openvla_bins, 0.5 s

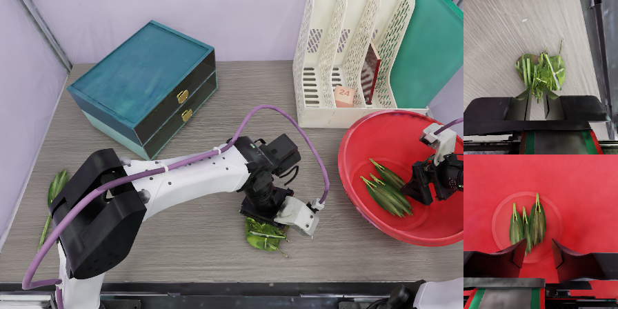R 441 68 705, -37 -9 92, 83 -49 29, 59. L 75 146 685, 37 64 67, -50 74 -44, 20. Camera 707, -2 -50 -86

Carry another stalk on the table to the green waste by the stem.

114 107 86 134 123 125 214 105 121 123 130 114 98 59
